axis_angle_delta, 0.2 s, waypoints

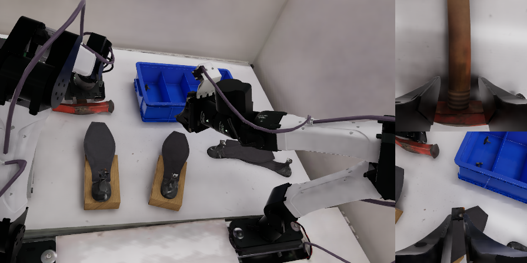R 276 -91 160, 82 36 -45, 41 -91 1, 15. L 466 142 21, 60 6 -80, 10 -99 0, 52. Camera -267 192 715, 61 -39 -69, -25 -92 30

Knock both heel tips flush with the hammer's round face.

right position: -5.2 0.5 0.1; rotation: 0.50 -0.74 -0.45 9.7; gripper: 0.0
left position: -0.2 0.0 -0.1; rotation: 0.05 0.50 0.87 0.6; gripper: 5.2
